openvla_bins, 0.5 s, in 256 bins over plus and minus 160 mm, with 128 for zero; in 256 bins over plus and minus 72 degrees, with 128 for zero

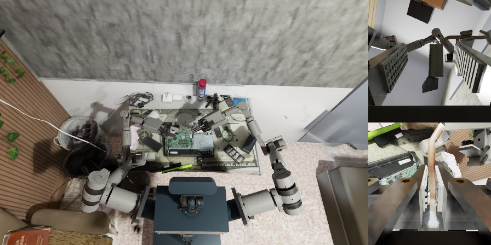R 67 45 1294, -83 44 33, -54 -78 -32, 8. L -52 60 1255, 94 28 -19, 32 -56 76, 53. Camera 1341, 1 -51 -86

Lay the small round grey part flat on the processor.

128 128 128 128 128 128 14 70 135 137 128 128 128 174
